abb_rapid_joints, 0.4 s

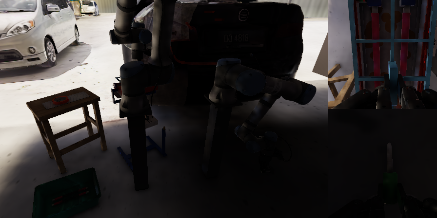R joints -172 -197 -102 34 88 18, -93 -605 58, -2 -9 -100, -98 20 0, 20. L joints -78 -77 -143 -48 96 79, 322 212 674, -1 10 -99, -92 -38 -3, 12. Camera -888 276 1096, 85 -18 -49, -20 -98 0
T_ROB_R: MoveAbsJ [-172.3,-196.6,-102.5,34.0,88.2,18.3], vmax, fine, tool0;
T_ROB_R: g_MoveTo 19.8;
T_ROB_L: MoveAbsJ [-78.1,-77.2,-143.5,-48.2,95.6,79.1], vmax, fine, tool0;
T_ROB_L: g_MoveTo 12.1;

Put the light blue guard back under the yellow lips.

T_ROB_R: g_MoveTo 0.0;
T_ROB_L: MoveAbsJ [-75.9,-78.3,-145.5,-45.0,95.6,81.2], vmax, fine, tool0;
T_ROB_L: g_MoveTo 0.3;
